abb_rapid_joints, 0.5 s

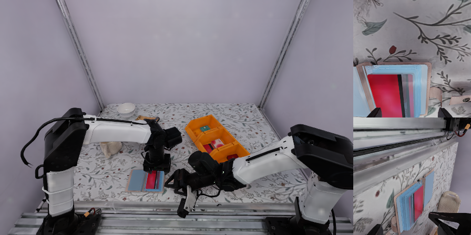R joints 69 104 46 20 -15 -100, 119 39 68, 4 80 -59, 3 59 80, 56. L joints -56 113 82 -60 0 -54, 195 102 55, -1 3 -100, -5 -100 -3, 58. Camera -169 8 666, 77 2 -64, 2 -100 -1
T_ROB_R: MoveAbsJ [69.2,103.9,46.1,19.9,-14.7,-100.5], vmax, fine, tool0;
T_ROB_R: g_MoveTo 56.1;
T_ROB_L: MoveAbsJ [-56.4,113.3,81.6,-60.2,0.2,-54.1], vmax, fine, tool0;
T_ROB_L: g_MoveTo 57.8;

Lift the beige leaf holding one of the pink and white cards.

T_ROB_R: g_MoveTo 55.1;
T_ROB_L: MoveAbsJ [-56.4,113.1,81.3,-60.9,-0.3,-54.7], vmax, fine, tool0;
T_ROB_L: g_MoveTo 58.3;
